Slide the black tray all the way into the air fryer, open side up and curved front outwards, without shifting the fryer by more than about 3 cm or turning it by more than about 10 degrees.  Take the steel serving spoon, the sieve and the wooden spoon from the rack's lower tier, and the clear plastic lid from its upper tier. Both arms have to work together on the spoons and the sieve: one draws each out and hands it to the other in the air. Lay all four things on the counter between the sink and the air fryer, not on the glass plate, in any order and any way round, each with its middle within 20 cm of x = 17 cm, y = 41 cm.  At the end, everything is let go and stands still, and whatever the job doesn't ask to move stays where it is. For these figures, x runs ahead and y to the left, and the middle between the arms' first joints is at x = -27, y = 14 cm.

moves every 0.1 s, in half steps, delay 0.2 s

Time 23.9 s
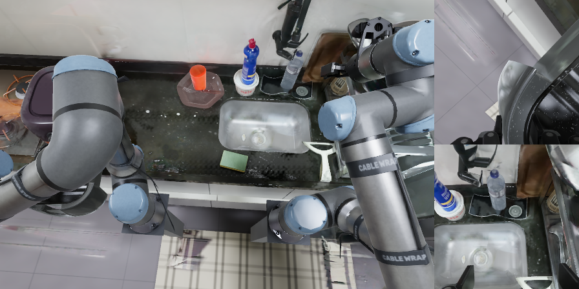C566 R590648370504587549600500493088 L334719291510599498570494571032

L498498534
L498498534
L498498534
L498498534
L498498534
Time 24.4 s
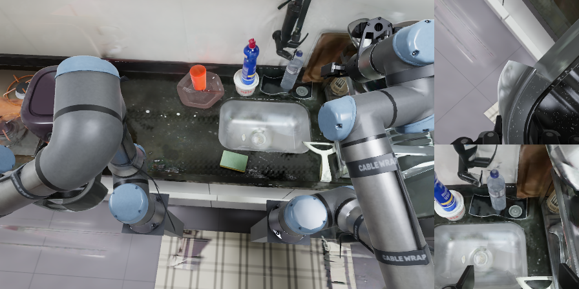C566 R590648370504587549600500493088 L334719296510599498570494571032

L498498534
L498498534
L498498528
L498498528
L498498528
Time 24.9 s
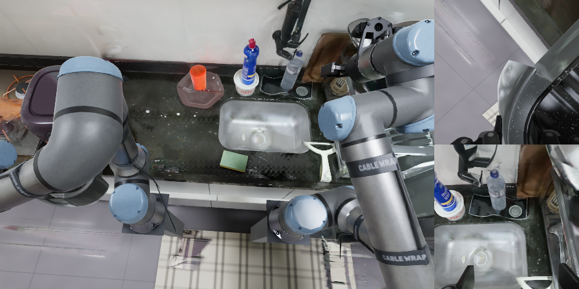C566 R590648370504587549600500493088 L334719301510599498570494571032

L498498530
L498498532
L498498534
L498498534
L498498534
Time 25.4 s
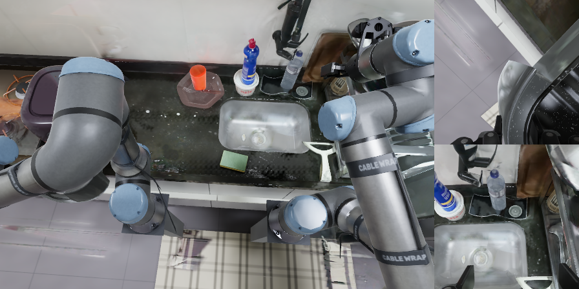C566 R590648370504587549600500493088 L334719305510599498570494571032

L496498534
L496498534
L496498534
L499498536
L498498530
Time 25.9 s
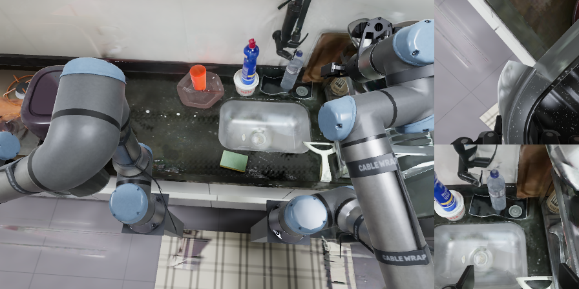C566 R590648370504587549600500493088 L333719310510599498570494571032

L498498530
L498498528
L498498530
L498498530
L498498530
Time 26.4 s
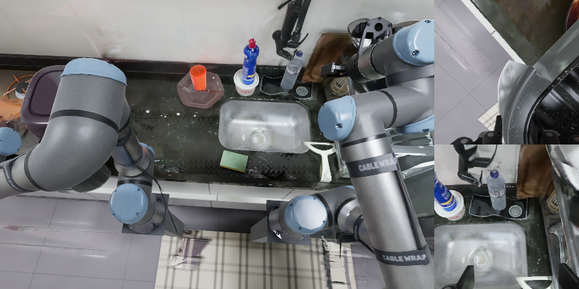C566 R590648370504587549600500493088 L333719315510599498570494571032

L500498528
L500496526
L500496524
L500498522
L497498520
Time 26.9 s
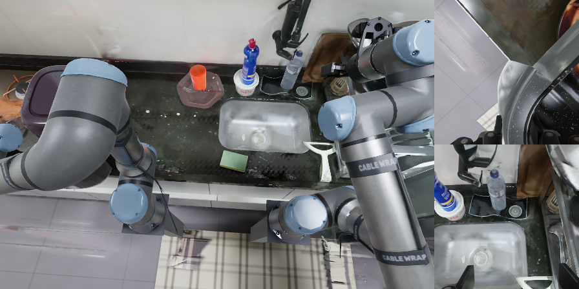C566 R590648370504587549600500493088 L333719318510599498570494571032

L497498518
L497498516
L499498514
L499498514
L499498512
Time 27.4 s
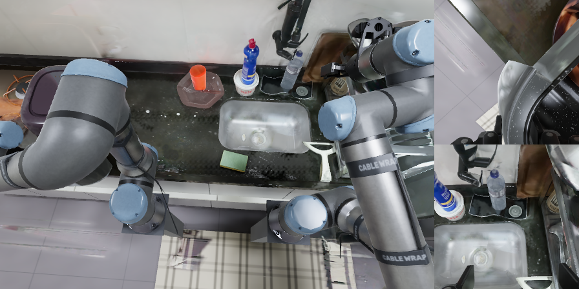C566 R590648370504587549600500493088 L333719321510599498570494571032

L499498512
L499498510
L499498510
L499498510
L499498510
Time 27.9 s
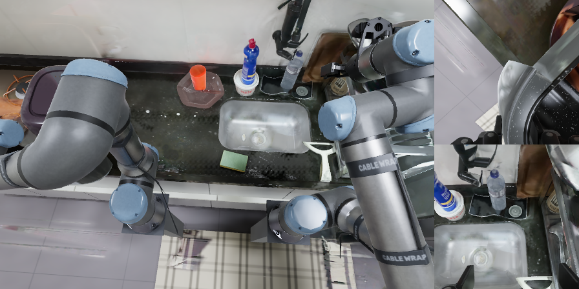C566 R590648370504587549600500493088 L333719323510599497570494571032

L499498510
L499498510
L499498510
L499498510
L499498510
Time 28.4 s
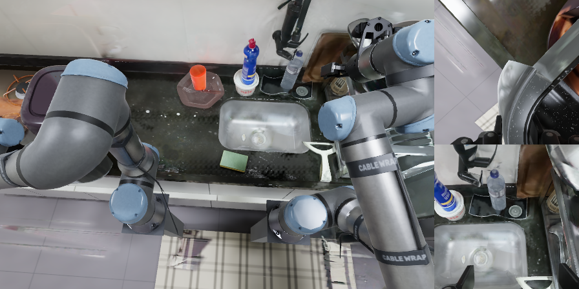C566 R590648370504587549600500493088 L333719324510599497570494571032

L499498508
L498498506
L498498504
L498498502
L498498502
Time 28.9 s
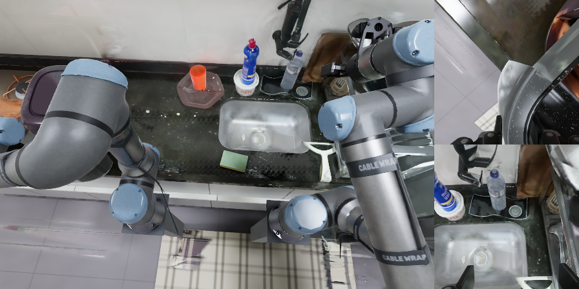C566 R590648370504587549600500493088 L333719325510599498570495571032

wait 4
L500500500500500500523
L500500500500500500523
L500500500500500500523
L500500500500500500523
L500500500500500500523
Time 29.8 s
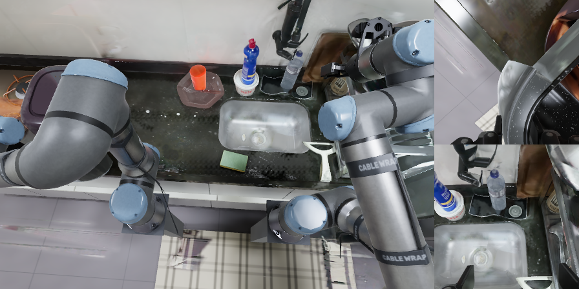C566 R590648370504587549600500493088 L333719325510599498571495571032

L500500500500500500509
hold
hold
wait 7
L504456494502502500532
L505414488504504502532
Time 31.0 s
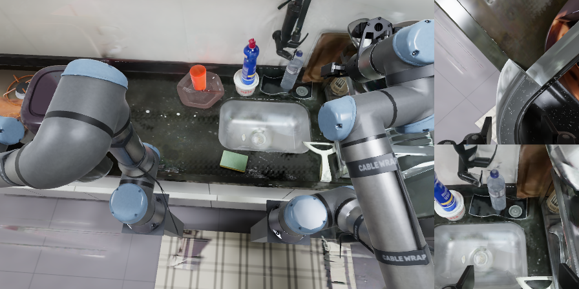C566 R590648370504587549600500493088 L333719325510599498571495571055

L515390463517512507532
L524380440527520514532
L530384420537526517525
L536392409544530521511
L541398403546532523500
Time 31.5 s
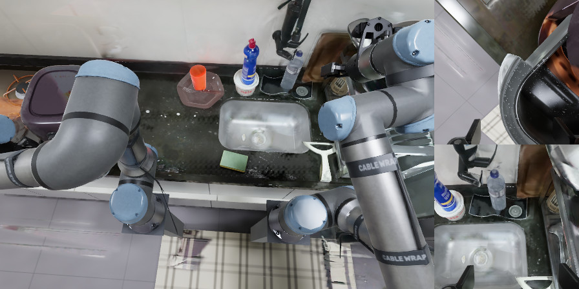C566 R590648370504587549600500493088 L334707322508600503574492567082

L541402401548532525500
L541402401548532525500
L541402401548532525500
L531424424537524519500
L520448448525516514500
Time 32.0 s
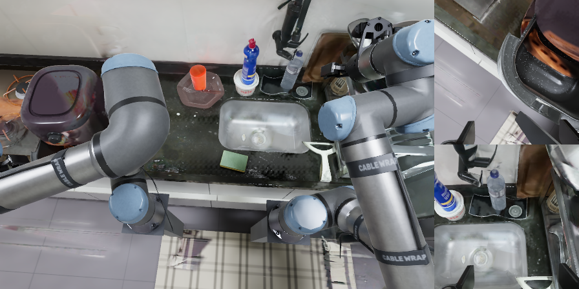C566 R590648370504587549600500493088 L340690305499596529586486550087

L512470471515508509500
L507484485506504506500
L504492494
L502496498
hold
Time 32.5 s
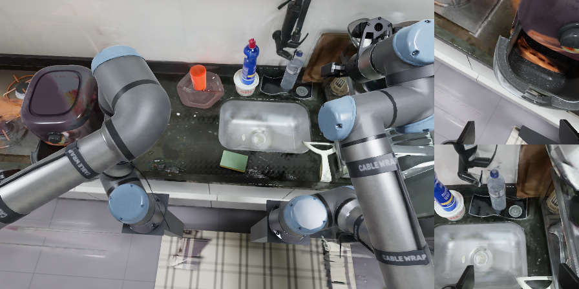C566 R590648370504587549600500493088 L343684299496592539590486542087

hold
hold
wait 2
L500508500502502500500
L500528498506506500500
L502556496512512499500
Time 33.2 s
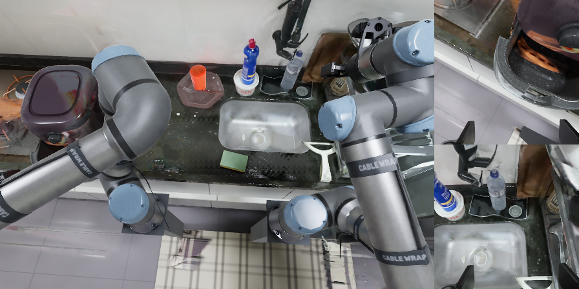C566 R590648370504587549600500493088 L343683299495592539590487542087

L504592496520520501500
L510622497528526502500
L516648501536532505500
L527664510543534509500
L537672519547536515500
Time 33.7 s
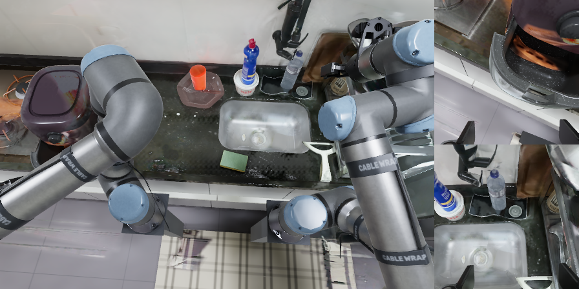C566 R590648370504587549600500493088 L344695298499588548593484532087

L546670531551534518500
L553660542552530524500
L556642552552526526500
L554622558548520529500
L550598559542516529500
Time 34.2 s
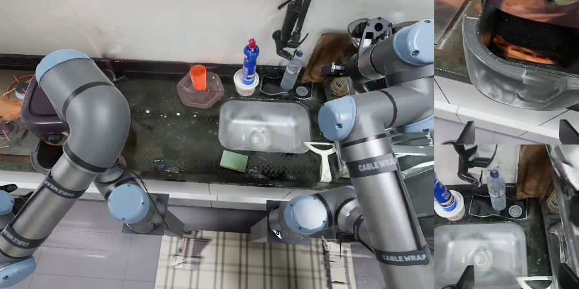C566 R590648370504587549600500493088 L349718301502575566598486513087

L542576553536510526500
L533552542525506520500
L522532529517504513500
L513518517511502507500
L507508510506502504500
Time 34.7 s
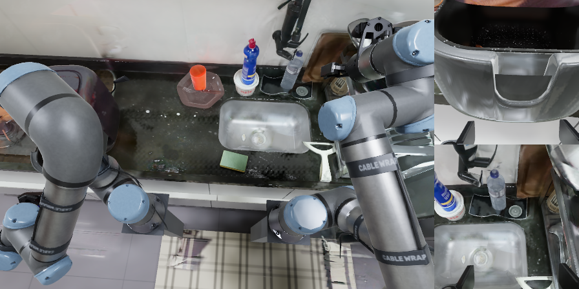C566 R590648370504587549600500493088 L356733310499559581600498503087

L502504506
L500502504
hold
hold
hold
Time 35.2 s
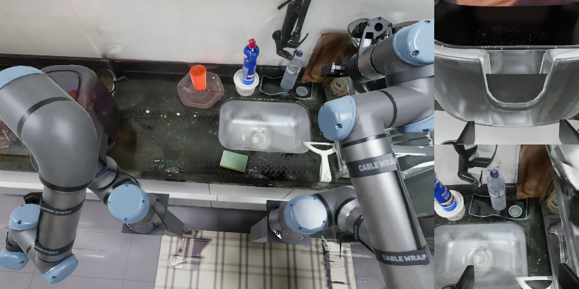C566 R590648370504587549600500493088 L357734311499557582600500502087

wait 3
L500500506
L501500514
L500500522
L500500528
L500500530
L500498530
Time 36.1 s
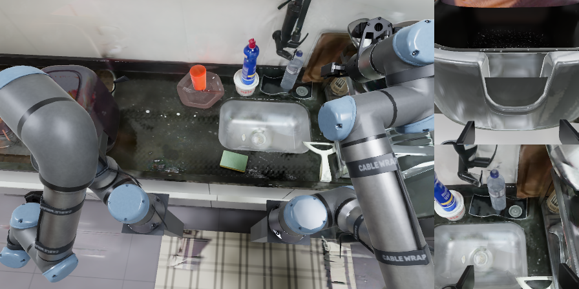C566 R590648370504587549600500493088 L357734313499557582600500502087

L498496532
L498494532
L498494532
L500494532
L500494532
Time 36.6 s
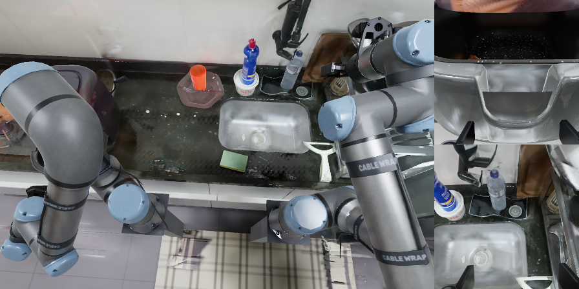C566 R590648370504587549600500493088 L357734318499557582600500502087

L500494532
L500492532
L500492532
L500492532
L500492532
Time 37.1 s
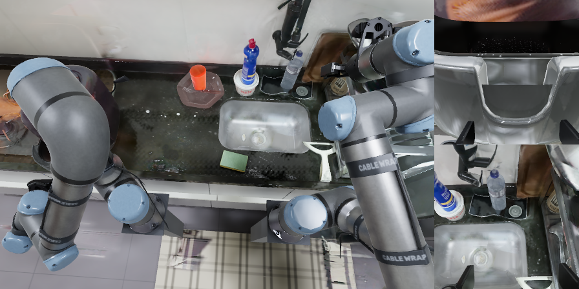C566 R590648370504587549600500493088 L357733322499557582600500502087

L498494532
L498494532
L498494532
L500494532
L500494532
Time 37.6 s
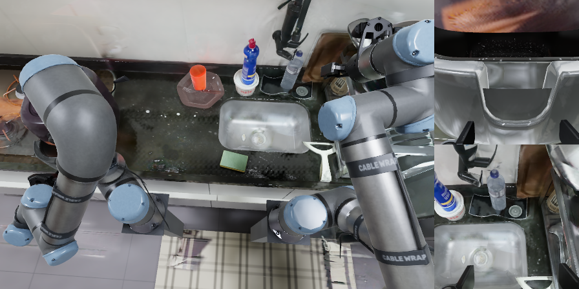C566 R590648370504587549600500493088 L356732327499557582600500502087

L500496534
L500498534
L500500534
L500500532
L500502532
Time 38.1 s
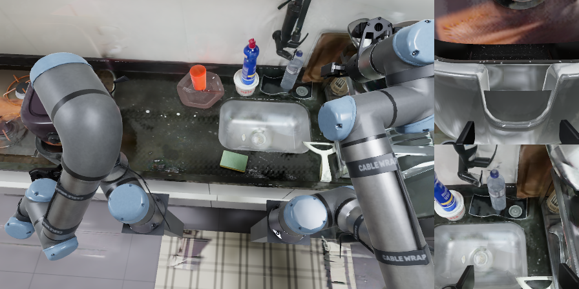C566 R590648370504587549600500493088 L356731332499557582600500502087

L500502532
L498502532
L498502534
L498502532
L500504534
